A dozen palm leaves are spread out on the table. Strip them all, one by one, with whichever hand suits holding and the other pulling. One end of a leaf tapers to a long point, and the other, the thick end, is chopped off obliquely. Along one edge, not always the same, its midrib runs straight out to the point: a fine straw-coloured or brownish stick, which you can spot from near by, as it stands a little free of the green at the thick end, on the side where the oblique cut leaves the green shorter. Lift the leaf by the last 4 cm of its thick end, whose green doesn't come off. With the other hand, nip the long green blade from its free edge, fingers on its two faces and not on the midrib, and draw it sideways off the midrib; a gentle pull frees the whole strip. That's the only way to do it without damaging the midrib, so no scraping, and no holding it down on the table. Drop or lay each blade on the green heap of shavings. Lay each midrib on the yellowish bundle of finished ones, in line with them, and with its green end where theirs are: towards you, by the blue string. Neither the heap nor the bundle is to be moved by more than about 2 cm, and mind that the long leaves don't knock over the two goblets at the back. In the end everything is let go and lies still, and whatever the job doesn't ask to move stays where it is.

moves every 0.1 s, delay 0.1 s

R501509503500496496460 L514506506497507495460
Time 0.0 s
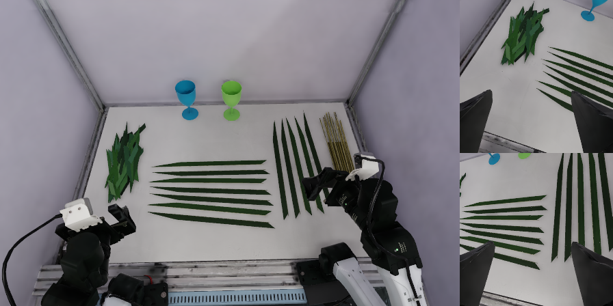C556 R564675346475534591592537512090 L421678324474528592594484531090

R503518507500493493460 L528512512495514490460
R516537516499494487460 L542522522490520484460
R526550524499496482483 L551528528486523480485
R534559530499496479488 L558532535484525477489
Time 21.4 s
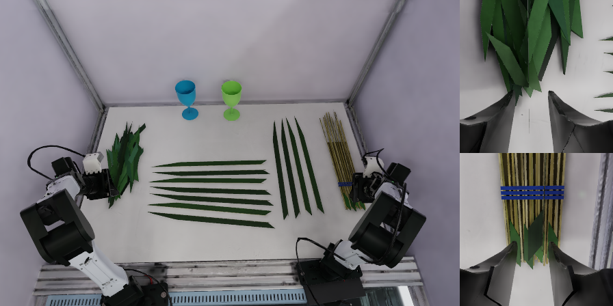C556 R617738364498581558600502500035 L394739367524583551596472502035

R463477492508503500500 L537427468491475514500
R455487490510504500500 L548430457489470516500
R449506488509504502500 L556446445486467516500
R451513491510505502500 L559461437483465515500
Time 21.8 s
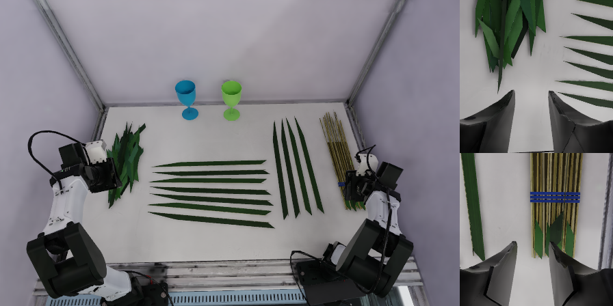C556 R606729363499575567600499503035 L407714363505584554598485516036

R459517496510505501500 L555471439483467515500
R464519500510505501500 L549473446484469515500
R475520502507505500500 L535472462490475514500
R482521501505504500500 L526472474494480512500
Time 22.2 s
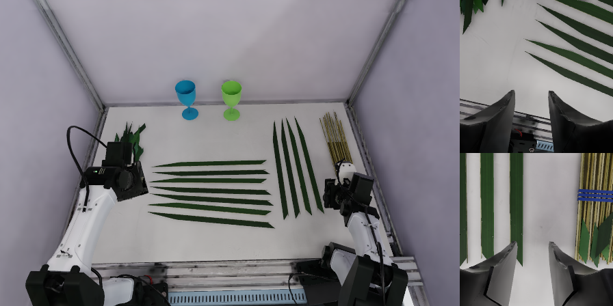C556 R590735361495569572600500507035 L431703349488590543595498532036

R492516500503505500500 L512484483496485510500
R497514499501504500500 L504492490496489509500
R501509499500504500500 L496496493498492507500
R502508499500504499500 L492496496499493507500
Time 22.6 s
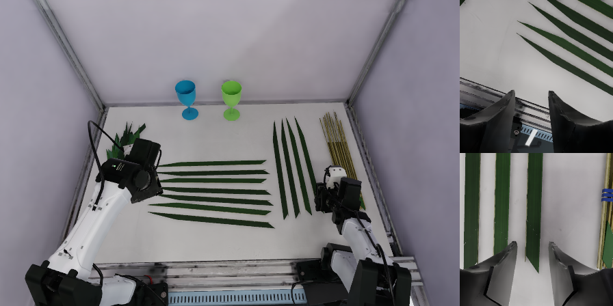C556 R585739361494568573600500508035 L440698345480590538592503539036

R502507498500504499500 L490496498500494506500
R502507498500504499500 L490496499500495506500
R502507497499504500500 L490496500500496506500
R502507497499504500500 L491496500500496506500
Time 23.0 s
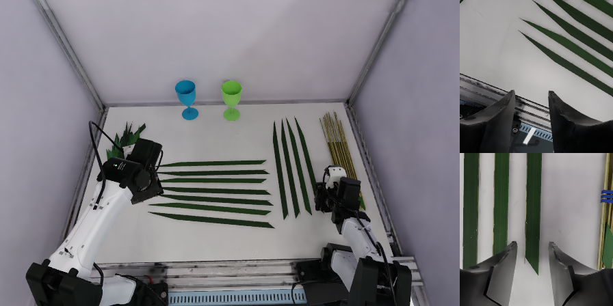C556 R585739361494567574600500508035 L440697345479590537591504541036

R502506496499503500500 L492497500501497505500
R501504498 L493498499500498504500
L496499499
L498500499
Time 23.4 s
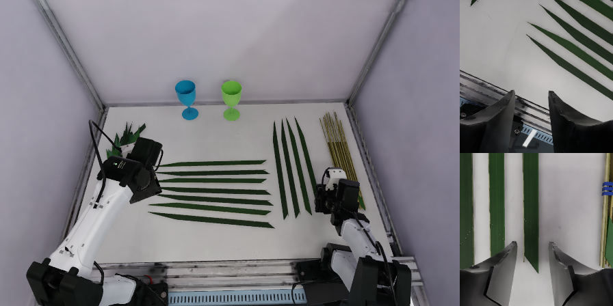C556 R586741360497568573600500505035 L438697345474589537589508544036

hold
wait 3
R497505497497499500500
R495509495495498501500
R496512494494498501500
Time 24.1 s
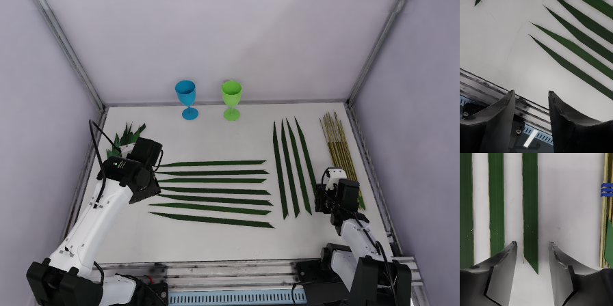C556 R585741360496568573600500505035 L437697345473589537589509544036

R498512494494499501500
R499509495495500501500
R499507496496500500500
R500506496497500500500
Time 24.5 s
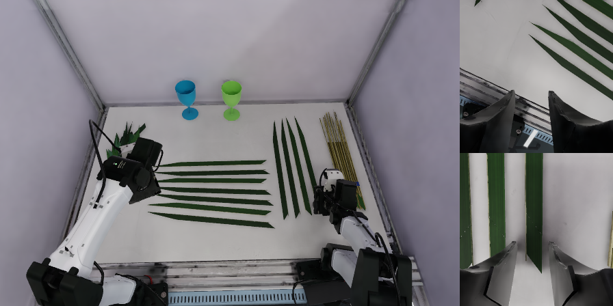C556 R585744358495572569600501506035 L437697345473589537589509544036

R499506496497500500500
R500507495496500501500
R500508495496500501500
R500507495496500501495
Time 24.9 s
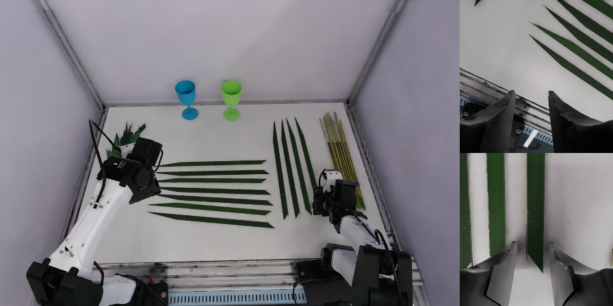C556 R584745358495573568600501506035 L437697345473589537589509544036

R499507494496500501495
R499507492495500501493
R498507492495499501493
R498507492495499501493
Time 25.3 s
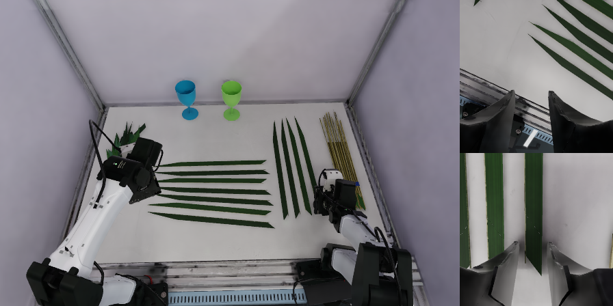C556 R585745359496573568600501506031 L437697345473589537589509544036

R498507492495499501493
R498507491495499501493
R498507491495499501493
R497507491495499501493
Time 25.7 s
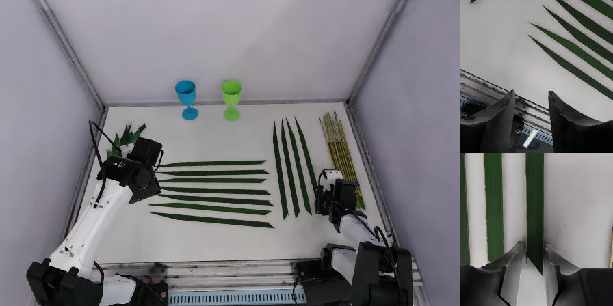C556 R585745359496573568600500506021 L438697345473589537589509544036

R497507491495499501493
R497507491495499501495
R498507491495499501506
R497499488500499502500 L500500500500500500521
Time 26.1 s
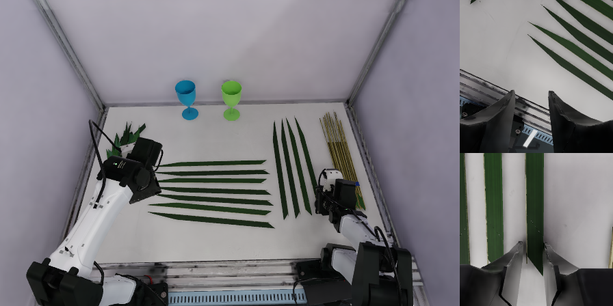C556 R585745359496573568600500506021 L438697345473589537589509544036

R495491485504499504500 L500500500500500500521
R494488473504491502500 L500500500500500500515
R497485467503485498500
R492480466504480491500
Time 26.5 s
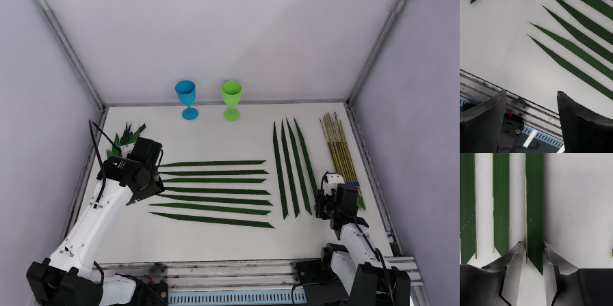C556 R584743355493570571600502508021 L438697345473589537589509544056

R482478464505477485500
R477474474508481481500
R480472484511489479500
R485474491512496481500
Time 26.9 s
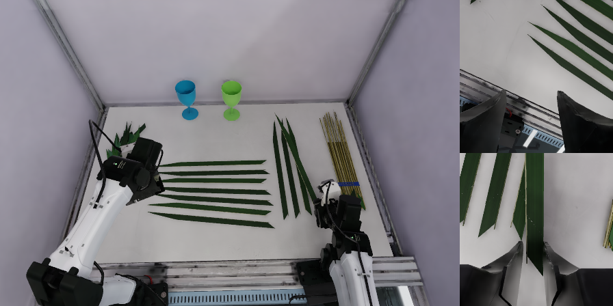C556 R578734347485562577595487529021 L438697345473589537589509544056

R489473497513503484500
R491470501516507488500
R489467504517509490500
R479466504519507491500 L505502500501495500500
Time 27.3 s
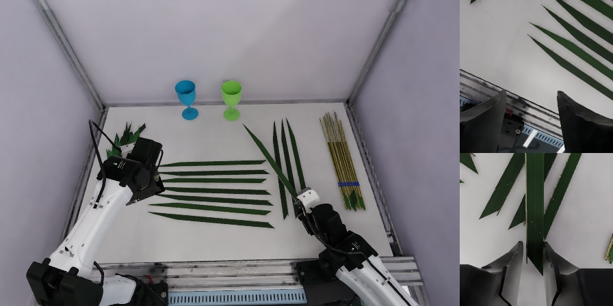C556 R567732343481560578584469544021 L438697345473589537589509544056

R470465503520506492500 L510503500501490500500
R457465501522502490500 L520505501500485501500
R447464502524500491500 L524506501500481502500
R438463502527499489500 L529505502499478503500
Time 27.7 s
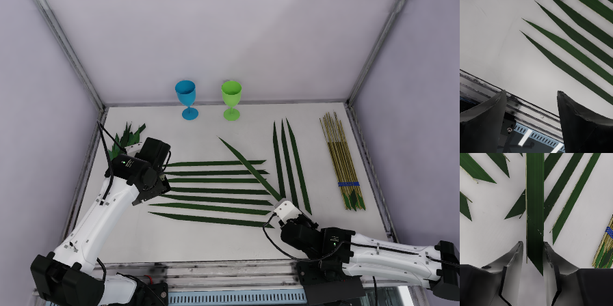C556 R555729338484557581568447551021 L443698346473589536587507548056

R431465501527496487500 L531505501499476504500
R424466499529494484500 L533503501499475505500
R419466498530493482500 L534504501498475505500
R416468498530493480500 L534506502499475505500
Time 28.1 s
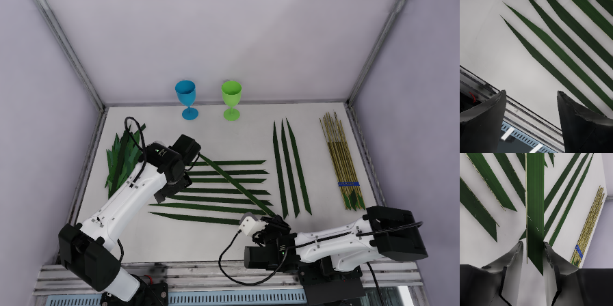C556 R535726336489545588543422545021 L458700348468590530579508561056

R415469499530493477500 L533508503499476505500
R422471501529494476500 L529516502499479505500
R427473501528494476500 L526522501498483506500
R442476502523495480500 L515526498499488505500
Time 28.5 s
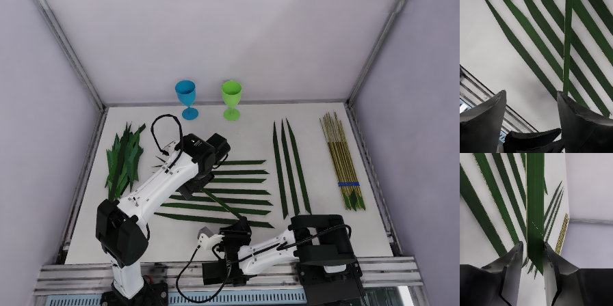C556 R507725335490529595521407531021 L473704352462590524567509574056

R453477502520497484500 L507526498500492504500
R469478502515498490500 L498524496501494503500
R478479502512499495500 L492527493500496503500
R490480503510500497500 L489526491498497504500
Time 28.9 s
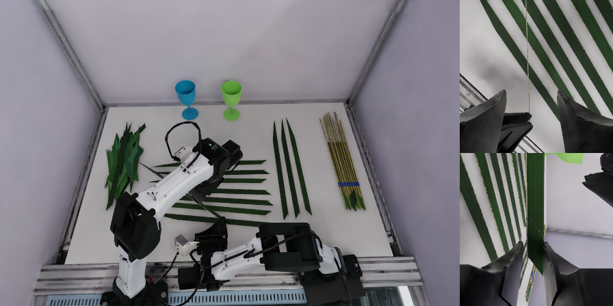C556 R493725335489521597505402521021 L478712352460589522562509578056

R494481502509500499500 L488521491498498504500
R494481502509500500500 L489511492499498503495
R496482502508500500500 L488508490498498504495
R497482502508500500500 L488503490498498504493
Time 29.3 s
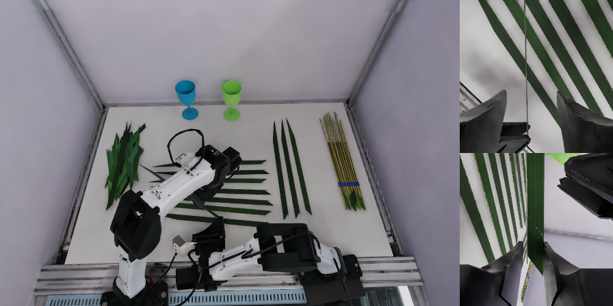C556 R492724335489519597503402520021 L478718351459589520562511578056

R497483502508501501500 L489501491498499504493
R496484501507501502500 L488500491498499504493
R497487501505501502500 L488500491498499504493
R500493501503500501500 L488500491498499504493
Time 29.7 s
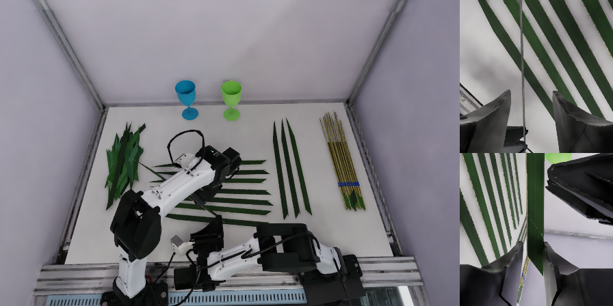C556 R490721335489515598503401515021 L478719351459589520561510578045

R503498501 L488500491498499504493
R503501500 L489499492499499504500
R502501500 L491496494
L493494496
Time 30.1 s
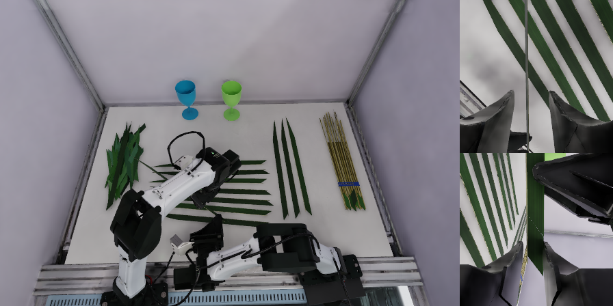C556 R490720335489512599503401512021 L477720350457589518561513578037

L495493498
L497495499
hold
hold
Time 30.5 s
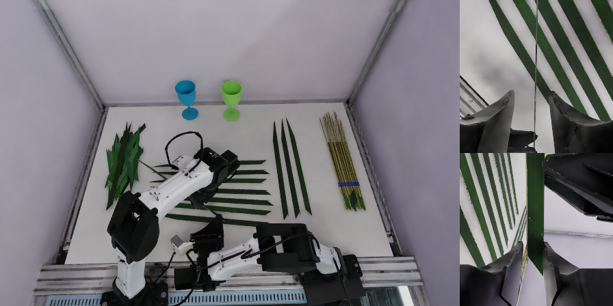C556 R491720335489512599502401512021 L475719349456588519560513579037

L501502501
L501502501
L501502501
L501502501
L501502501
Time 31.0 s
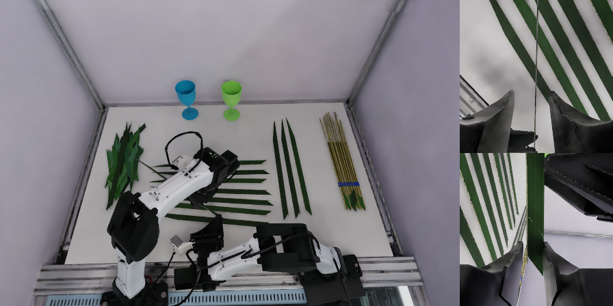C556 R491720335489512599502401512021 L475718349455588519560514579037

L501502501
L501502501
L501502501
R500502500 L501502501
R500502500 L501502500
L501502500
L501502501
R500502500500500500490 L503503501499500500481
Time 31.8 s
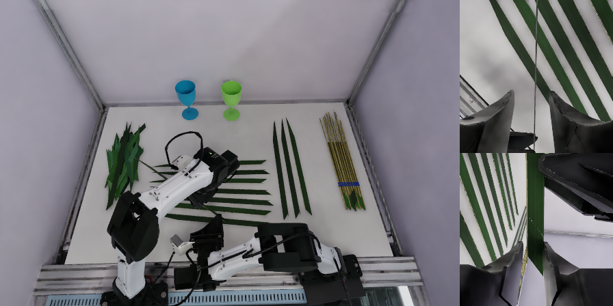C556 R491720335489512599503401512021 L475718349455588519560514579037

L504504502499500500481
L504504502499500500469
L504503502499500500481
L504501502500500499489
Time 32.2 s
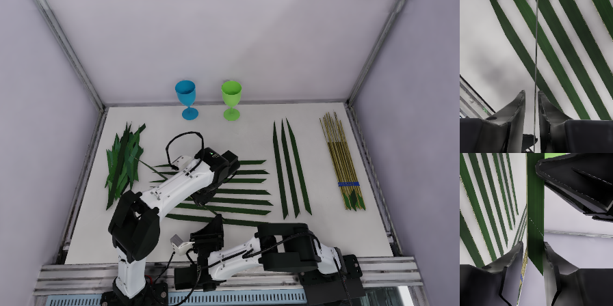C556 R491720335489512599503401513021 L475719349455587518560514579007

L503500501
L503500501
L503500501
L500495500498500500499
L498490498497500501499
L499480502499501500499
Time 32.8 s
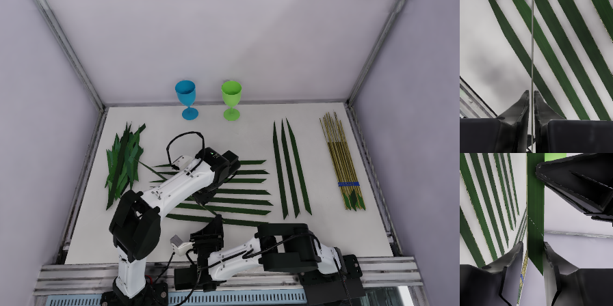C556 R490720335489512599503401513021 L475720349455587518560515579002

L502471506
R512504504496503504490 L494474516505508498499
R524509509490505509490 L486482526509514497499
R545509517486509514490 L470493527510519498499
